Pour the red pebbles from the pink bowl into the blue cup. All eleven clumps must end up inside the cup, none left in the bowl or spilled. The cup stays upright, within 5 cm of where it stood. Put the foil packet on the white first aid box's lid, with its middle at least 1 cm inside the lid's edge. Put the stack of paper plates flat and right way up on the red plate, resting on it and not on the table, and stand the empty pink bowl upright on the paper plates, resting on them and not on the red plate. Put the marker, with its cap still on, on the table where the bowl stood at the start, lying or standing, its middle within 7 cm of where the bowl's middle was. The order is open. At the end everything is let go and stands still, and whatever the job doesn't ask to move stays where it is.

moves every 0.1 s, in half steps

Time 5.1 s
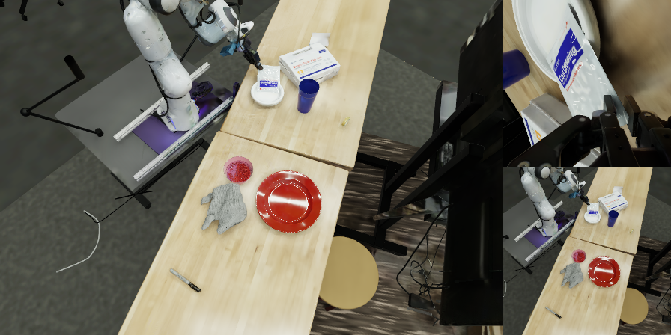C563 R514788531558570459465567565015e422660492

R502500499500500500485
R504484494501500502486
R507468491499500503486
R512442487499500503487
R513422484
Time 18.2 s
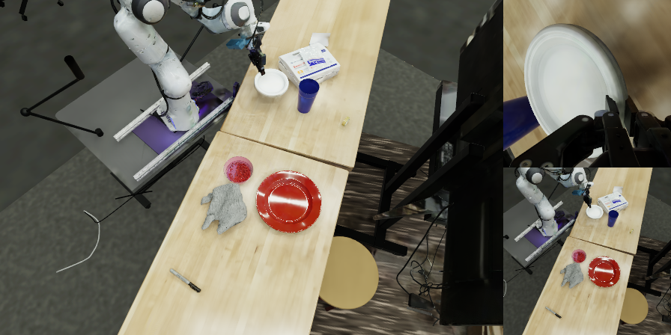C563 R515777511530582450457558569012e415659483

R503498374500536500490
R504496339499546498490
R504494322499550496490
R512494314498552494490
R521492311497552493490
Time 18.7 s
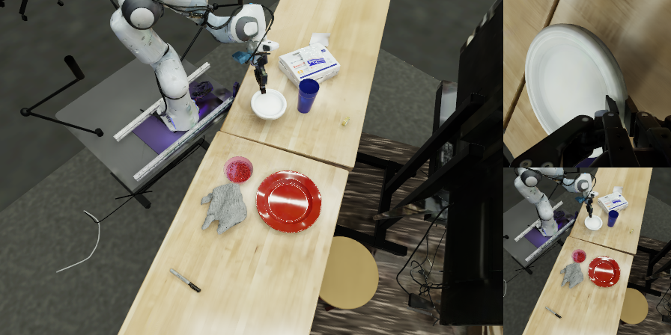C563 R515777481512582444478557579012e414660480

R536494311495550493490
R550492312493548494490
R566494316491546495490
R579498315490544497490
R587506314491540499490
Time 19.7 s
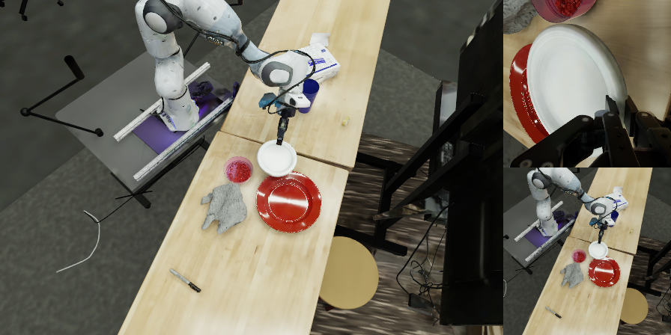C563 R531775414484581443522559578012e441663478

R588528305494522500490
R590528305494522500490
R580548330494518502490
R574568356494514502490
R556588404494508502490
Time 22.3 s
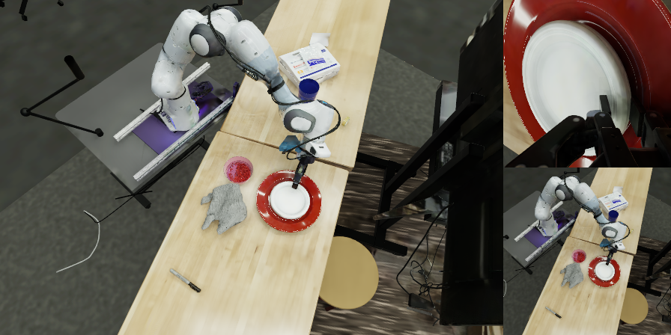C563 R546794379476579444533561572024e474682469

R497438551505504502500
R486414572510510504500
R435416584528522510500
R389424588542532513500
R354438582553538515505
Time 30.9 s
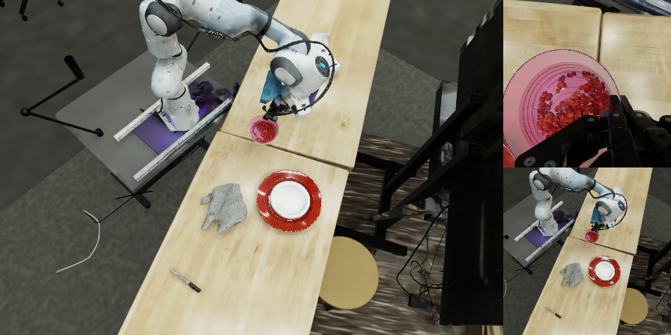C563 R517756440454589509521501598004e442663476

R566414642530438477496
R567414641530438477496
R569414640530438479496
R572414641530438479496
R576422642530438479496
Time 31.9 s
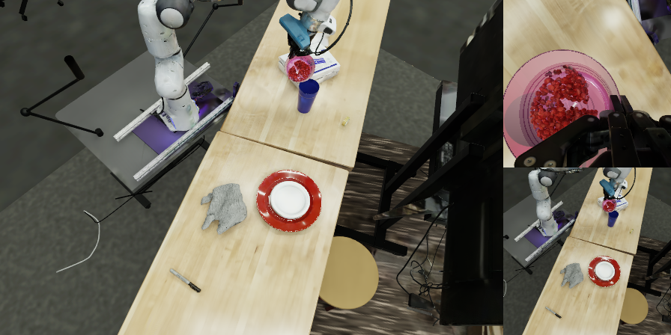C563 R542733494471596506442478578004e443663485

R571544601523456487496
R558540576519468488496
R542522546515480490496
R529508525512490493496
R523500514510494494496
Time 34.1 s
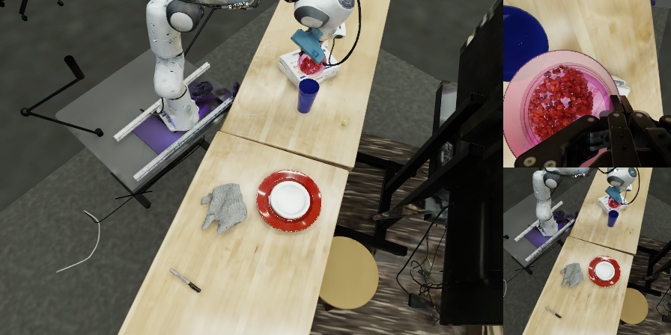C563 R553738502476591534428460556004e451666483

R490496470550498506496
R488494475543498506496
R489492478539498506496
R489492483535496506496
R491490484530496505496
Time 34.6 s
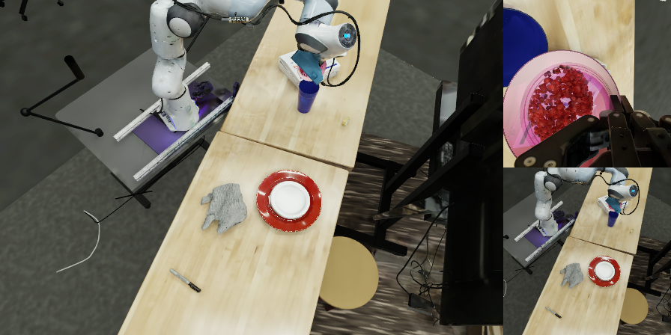C563 R553737497475578558428445543004e454667479

R491492484530496505496
R493492483530496505496
R493492481530496505496
R494492479530498505496
R494494479530498505496
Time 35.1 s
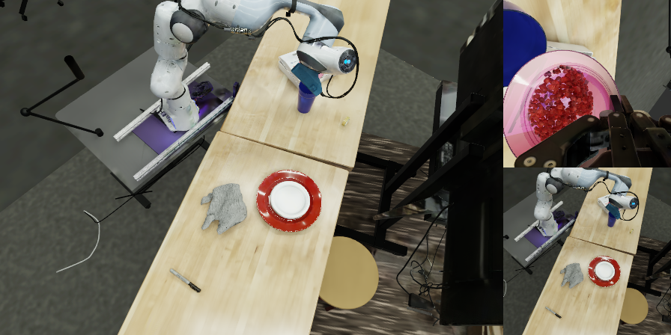C563 R553736493475565572429438532004e458670475

R494494479530496505496
R494494479530496505496
R496494478530496505496
R496496478530496505496
R495496476530496505496
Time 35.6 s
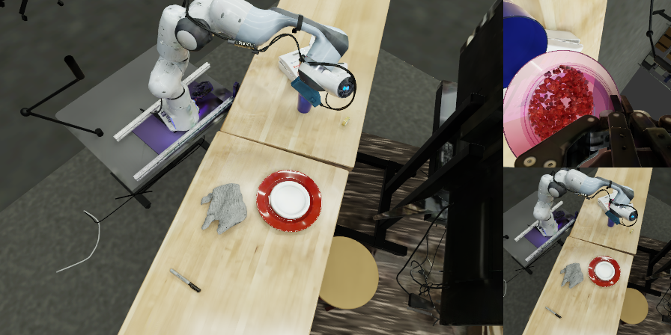C563 R553736488475550583429432520004e463674470

R495498476530496505496
R495498476530496505496
R495498476530496505496
R495500476530494505496
R495500476532494504496
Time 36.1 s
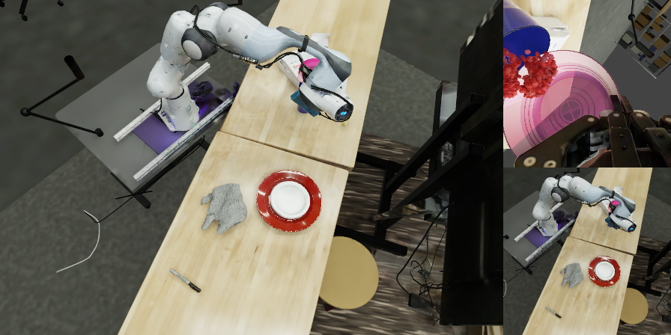C563 R553737484474534591430429506004e469679464

R495500476533494506496
R494500481528496506496
R496500484524494506496
R495496493516494502496
R494492500510494503496
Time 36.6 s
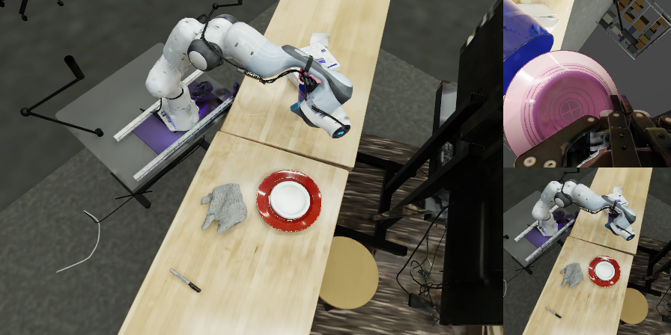C563 R554739480474520595430428496004e473684459

R493490505505494502496
R491488506503494503496
R491490506501494504496
R491492504501496504496
R493494503
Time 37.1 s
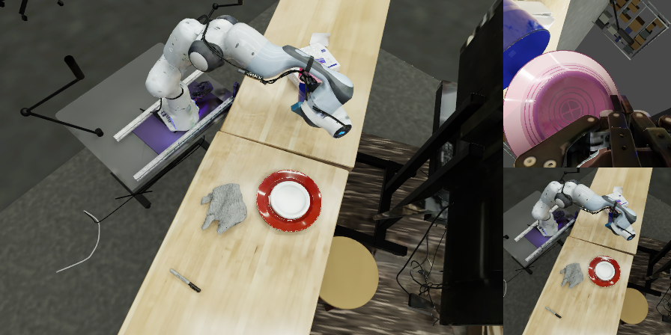C563 R553737480473518594430429494004e473685459

R494498502
hold
hold
hold
hold
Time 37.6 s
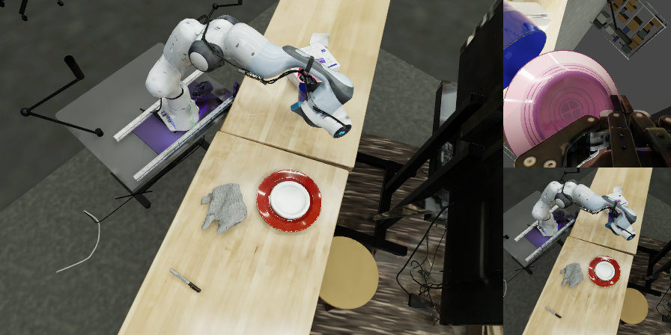C563 R553737480472518594431428493004e473685459

hold
R499494509489500500496
R498486516480500499496
R495474526458500497496
R493466531438500495496
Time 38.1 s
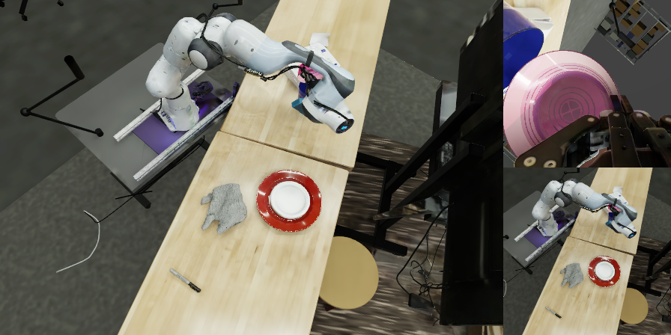C563 R553736482471525592433426499004e472683461

R483468496422502495496
R475476454416504495496
R468498392426508497496
R466522346435512500496
R466546320441514502496
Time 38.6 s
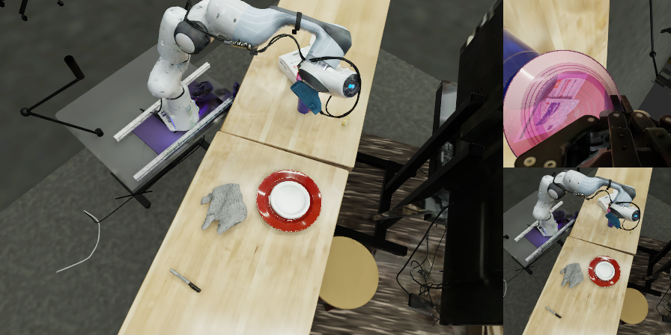C563 R549733468472564571433434533004e463674467

R469560310441514504496
R469568316435514505496
R472570322429512505496
R471572326422512505496
R469574331421512506496
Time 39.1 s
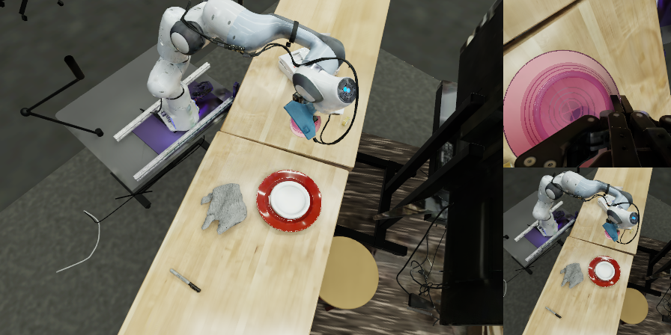C563 R544746432473588540441452565004e462674465

R464578336421512506496
R461580339421510508496
R457580338421510508496
R455580339421510508496
R456580341423510507496
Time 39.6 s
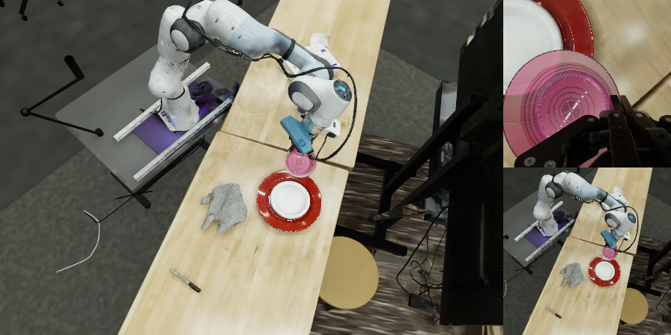C563 R539760402468595499450484585004e462673467

R458580342425510506496
R467584369438506506496
R474588396450504505496
R484590439468500502496
R492588469481498501496
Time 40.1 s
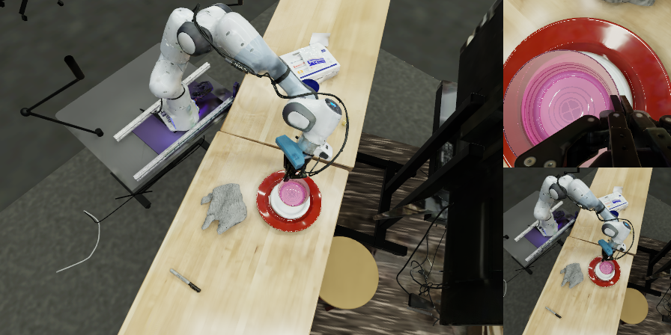C563 R534778377463587466456516589004e467677466

R495570487489496500496
R495554493494494500496
R493528494496494500496
R493510494496494500496
R493502494496494500496
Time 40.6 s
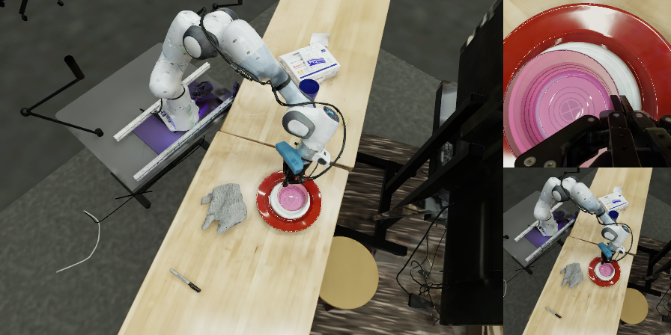C563 R534786377462586465457517589004e471680465

R493502494496494500496
R494502496496494500496
R493502494496494500496
R493502499497494499496
R492502501
R493500503
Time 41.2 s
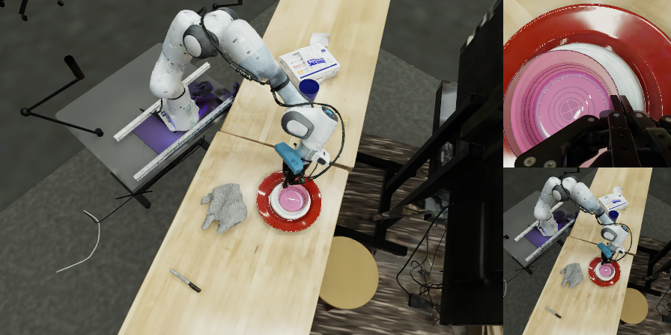C563 R534787376463585462455519587004e471680465

R493498505
R493498505
R496498506
R495498504
R499498503
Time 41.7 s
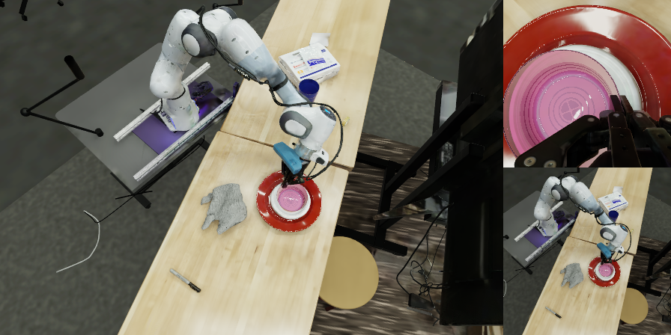C563 R533787376464585462454519587004e470679466

hold
hold
hold
R503500501500500500523
R503500501500500500523
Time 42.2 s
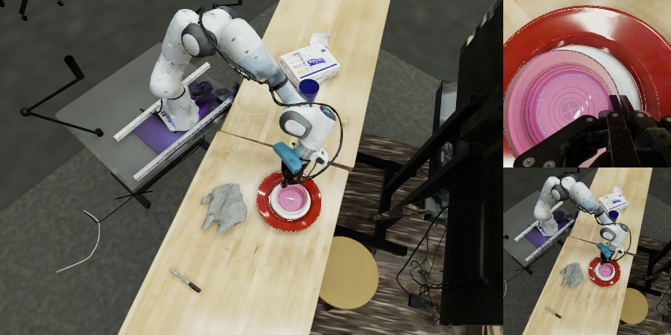C563 R533787376464585462454519587011e469679466

R500478504500500500521
R497454508500500500511
R488420507
R477394507502504499500
R441414470503514490500
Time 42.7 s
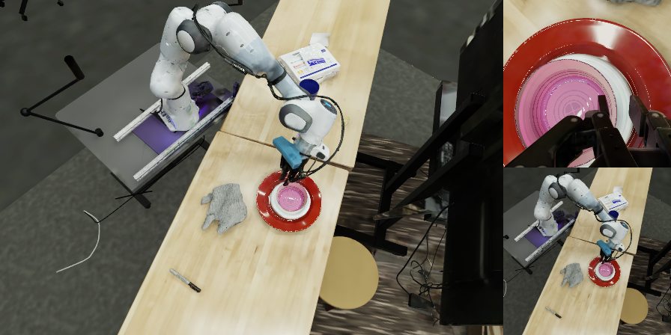C563 R532777377465586463456520588027e465676466

R408446431504524483500
R377484398508532477500
R367510383510536472500
R370520380511538468500
R378520383510538466500
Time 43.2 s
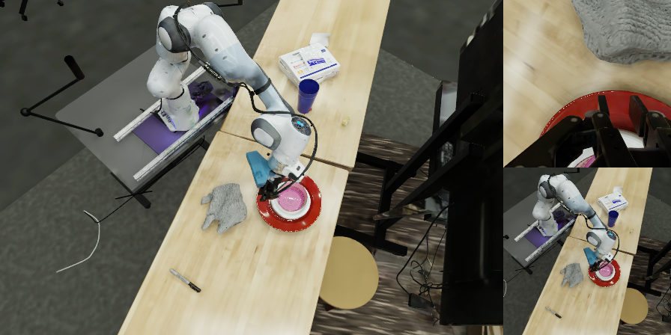C563 R508774357469591473479521595027e455672461

R385518386507538465505
R389514385507538465505
R390514382506538465505
R392516375506538465500
R393518366506538465500
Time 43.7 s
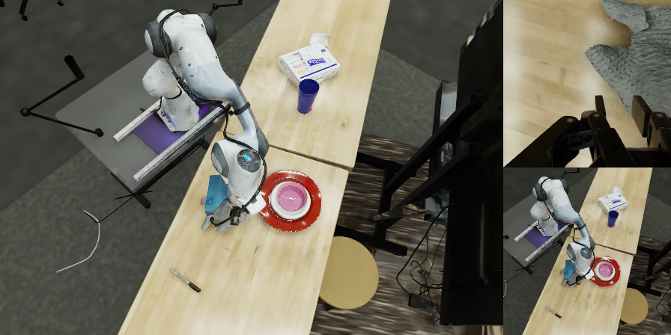C563 R483776337485597484509518598033e448672451

R395520357504538468500
R397522350505538470500
R400524348503538471500
R401526350505536470500
R401526350507536469500
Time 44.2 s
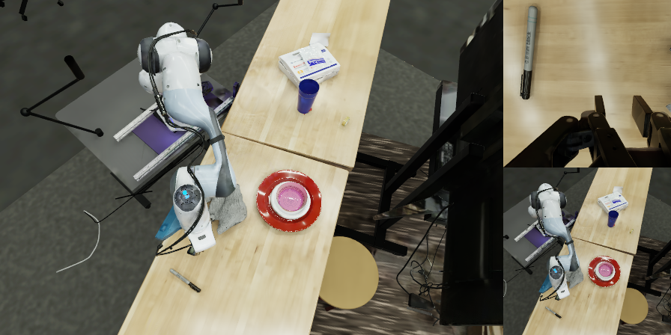C563 R458778314501599488538511592033e444680436

R408524358508532471500
R417524363509528473500
R445522389506520478505
R467520408504514483505
R495518435502506488500
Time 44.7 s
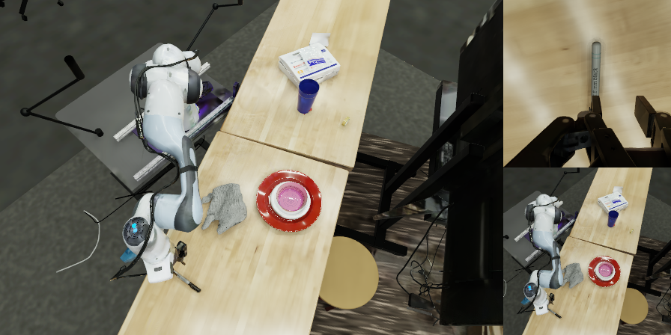C563 R440780297511599490555502584038e436692421

R513512456501502493500
R520510470501500493500
R520506479501500493500
R516506481501502493500
R510506483502502495500
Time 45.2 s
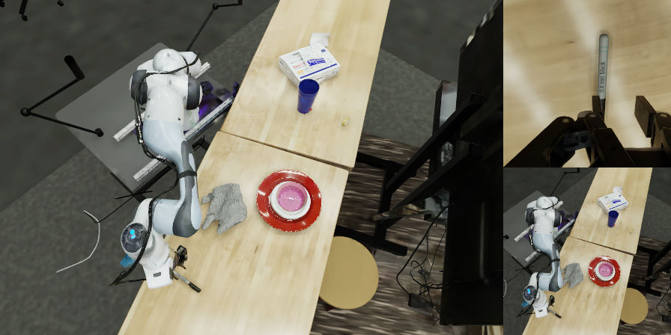C563 R441781294513599491555500584038e436695419

R508504482
R507500484
R506496489
R504494494
R504494499
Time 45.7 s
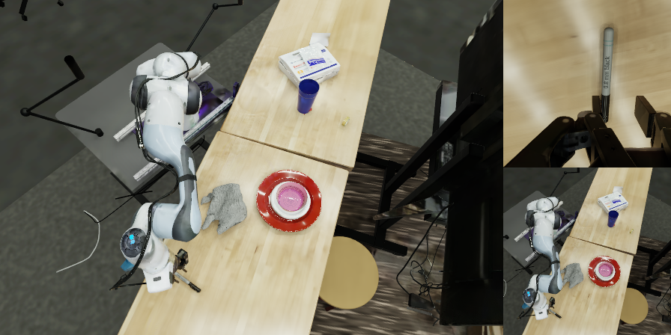C563 R442782292514599491555500583038e435698417

R501496502
hold
hold
R499500503
R499500503
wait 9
R499520503
R498538501
R497558497
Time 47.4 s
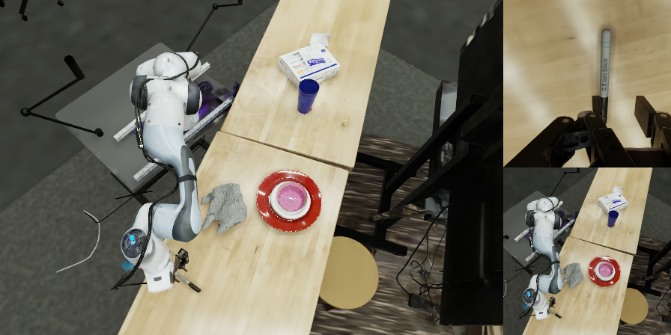C563 R442784293514599492556498583038e435699416

R498570490
R498570486
R500566485
R502556484494498500500
R504548483493498499500
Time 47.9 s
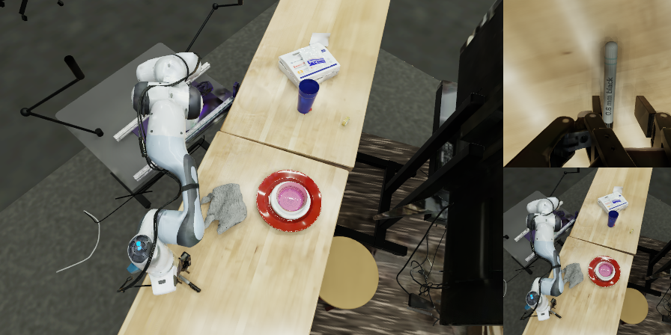C563 R442795293514599493556498583038e436702414

R503534486493496499500
R501524487495496498500
R499514487495496498489
R499510487493496499489
R500510489494496500465
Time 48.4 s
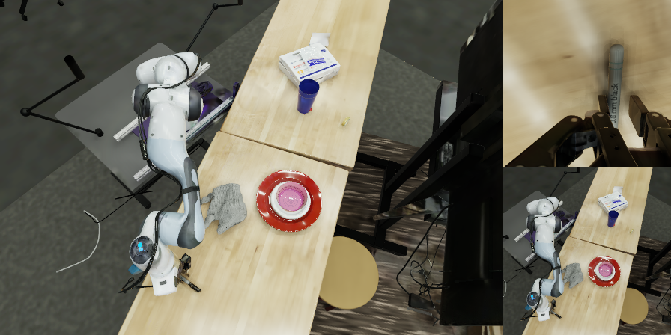C563 R442798292514599493556498582026e436704413

R503510490496496500474
R503510492496496500475
R501508493496496500486
R501494493496496500490
R501480493496498500490
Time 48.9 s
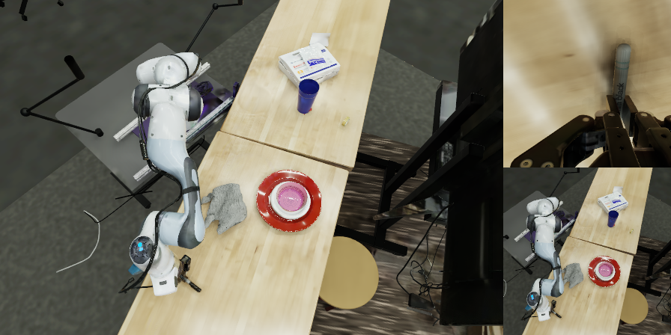C563 R442798292514599492556499583011e436704414

R501454493496498500490
R501430493
R502424495
R500428500
R497450503
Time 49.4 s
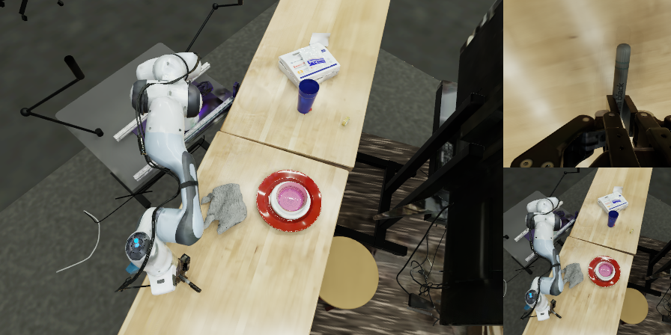C563 R443789291516598490556500583011e435701415

R493470503
R490484502
R490492502
R490492502
R490492502
R492490501
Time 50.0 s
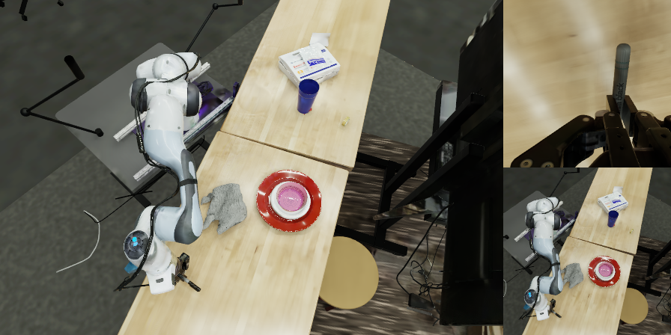C563 R443787291516598490555500583011e435700415

R494492500
R496494500
R497496499
hold
hold
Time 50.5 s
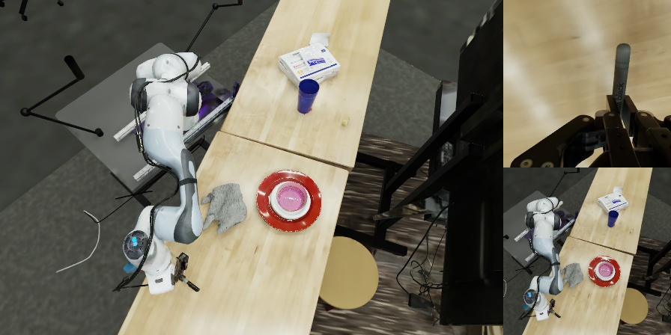C563 R442786291514599490555500583011e435699416

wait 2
R511494522500494500490
R523488540500490500490
R545472585502480499490
R563460625500470500490
R579448660499464498490
R586442683499460496490
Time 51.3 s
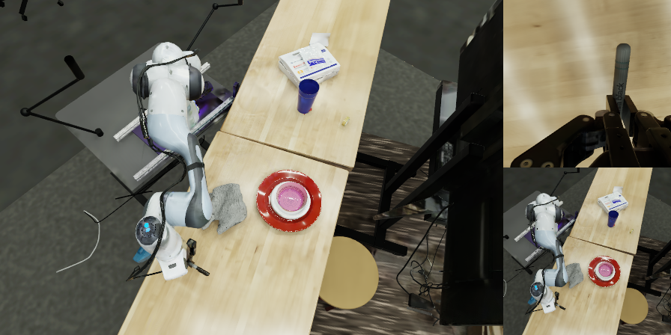C563 R451780304513599494545499589011e437688425

R587446700498458494490
R583452708496456495490
R579464714496454495490
R574474716496454495490
R569488716495454493490
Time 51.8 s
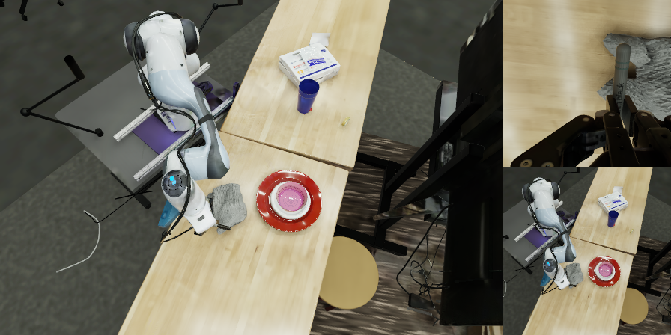C563 R467771338515599500521497598011e434669449

R564496713493454494490
R557506712493454494490
R554510711493454494490
R555520706493448494490
R555528702491442495490
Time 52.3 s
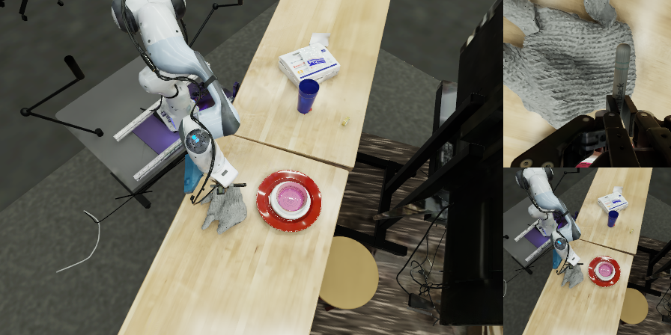C563 R479772371515599505496496600011e425661469

R558546671491432495490
R557562641493424494490
R548580599493428494490
R542594567493436494490
R528600536495458493490
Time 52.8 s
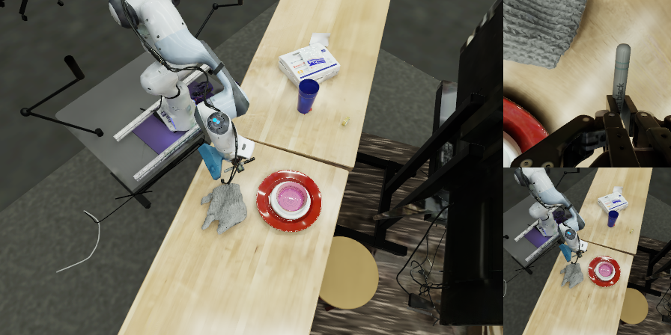C563 R488782396513599510455497589011e421660476

R519604516497476493490
R512590504498488494490
R507576497498494494490
R509548496498496494490
R509528496498498494490
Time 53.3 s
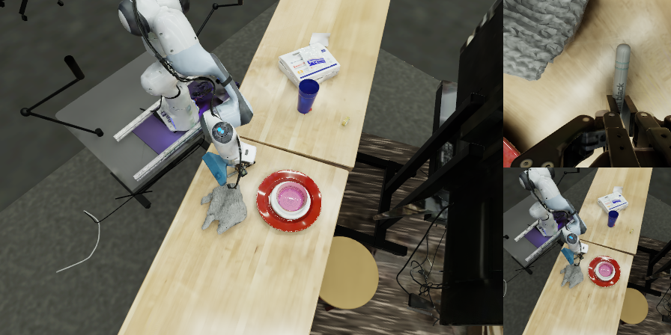C563 R490797399512599511446497584011e429661470

R509514496498498494490
R509508496497498493490
R509506496497498493490
R509506496497498493490
R506508500
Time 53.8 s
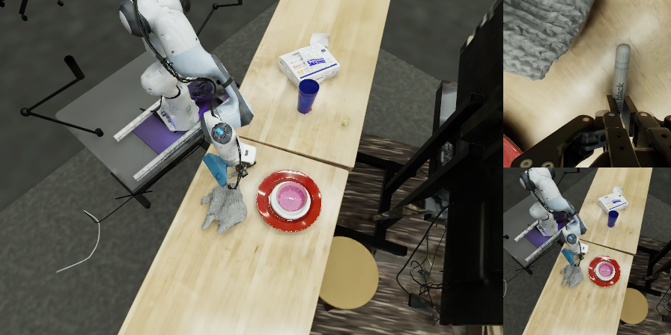C563 R491797398514599510446498584011e430661470

R503508501
R499506503
R499504503
hold
hold
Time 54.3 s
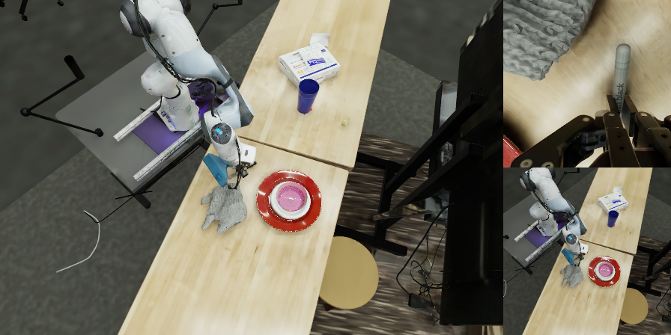C563 R491798398515598510446500584011e430661469

R498502501500500500521
R499502503500500500521
R499482503500500500521
R498462501500500500511
R498424501501500502516
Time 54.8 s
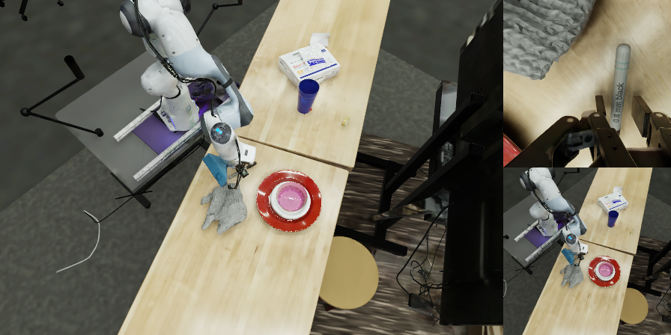C563 R491797398515598510445500584033e429661470

R496390501501500502514
R494362500501500502540
R488348498499502503532
R485370500500504504540
R483394500500504506535
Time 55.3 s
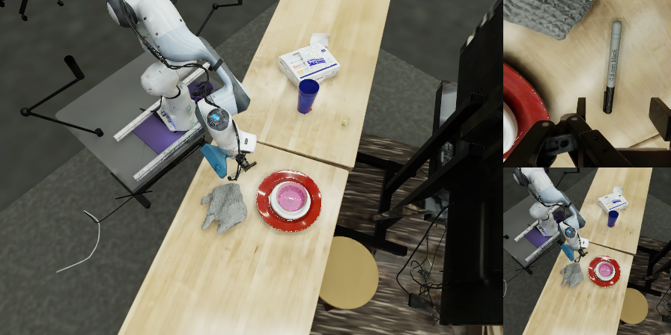C563 R493777398517598510444502583068e419660478

R480434499500504506526
R481464497501504508516
R481480497501504508506
R483486496502504510500
R483486496499504509500
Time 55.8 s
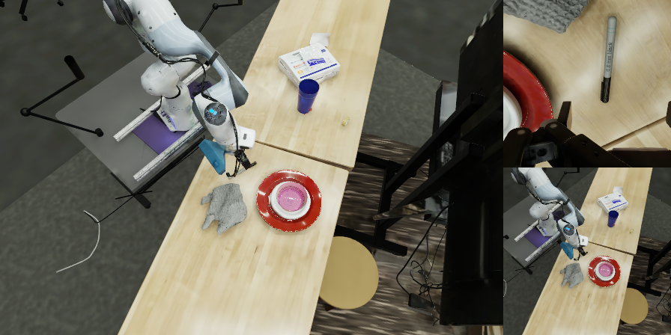C563 R492772399518598510445502583089e416660481

R483486496499504509500
R487486494500502506500
R492488497
R495490498
R497496499
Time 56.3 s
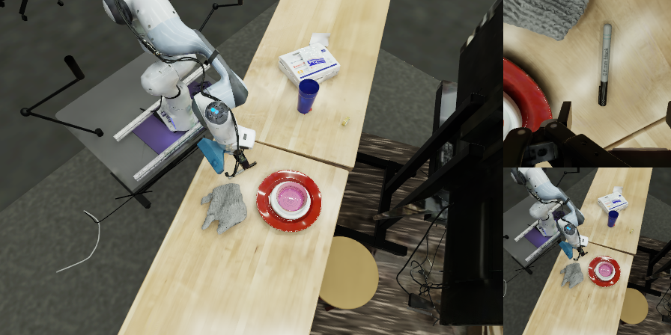C563 R490771398515598510446500584088e416660481

hold
hold
hold
hold
hold
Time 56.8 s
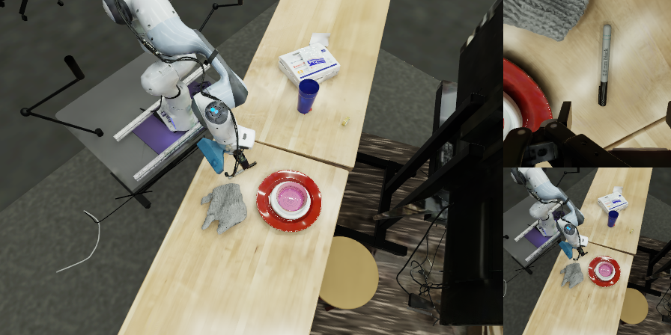C563 R490770398515598510446500584088e416660481

hold
hold
hold
hold
hold
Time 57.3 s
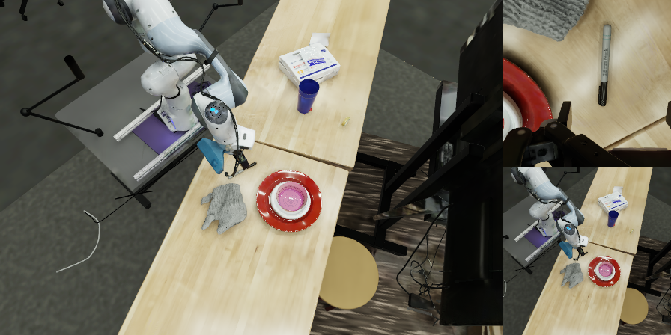C563 R490770398515598510446500584088e416660481

hold
hold
hold
hold
hold
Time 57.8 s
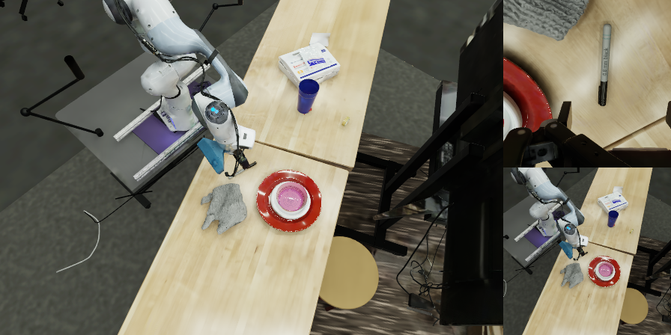C563 R490770398515598510445500584088e416660481

done
